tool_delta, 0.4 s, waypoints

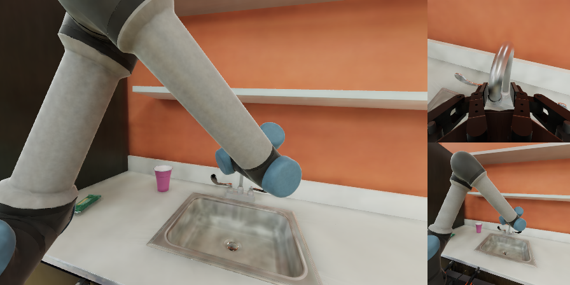R 142 206 670, -6 57 82, 100 0 8, 36. Camera 508, 1 16 99, 100 -6 0

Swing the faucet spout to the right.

R499525496500500500499
